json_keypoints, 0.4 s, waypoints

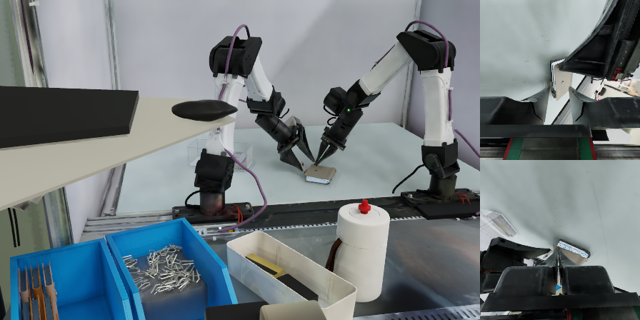R 270 -50 33, 18 46 -87, -43 -76 -49, 0. L 244 -3 44, -10 -73 -67, -34 -61 71, 40. Camera -1033 393 534, 93 -14 -35, -15 -99 0
{"right": {"points": [248.4, -105.9, 136.9, 274.3, -42.7, 37.8, 265.6, -57.8, 27.9]}, "left": {"points": [255.4, 84.9, 124.7, 233.7, -21.3, 65.1, 254.3, 15.6, 22.3]}}

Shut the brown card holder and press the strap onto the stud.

{"right": {"points": [246.9, -108.9, 124.6, 272.0, -50.9, 22.1, 263.1, -66.4, 13.1]}, "left": {"points": [254.0, 76.7, 121.2, 228.8, -28.3, 60.8, 249.1, 8.7, 18.0]}}
